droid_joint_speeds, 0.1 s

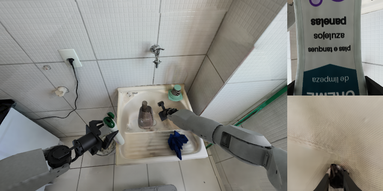R joints -39 -24 78 47 -63 -20 -4, 652 -139 -158, 47 22 -85, 41 -91 0, 17. L joints 47 83 -93 -128 -124 10 7, 407 177 231, 63 -69 -37, 74 67 1, 72. Torso joints -124. Base. Head -5 55. Camera 166 55 784, 59 -6 -81, -9 -100 1

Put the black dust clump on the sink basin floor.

[0.00, 0.00, 0.00, 0.00, 0.02, 0.03, 0.00, 0.67, 0.00, 0.00, 0.00, 0.00, 0.00, 0.00, 0.00, 0.65, 0.000, 0.000, 0.000, 0.00, 0.00, 0.00]
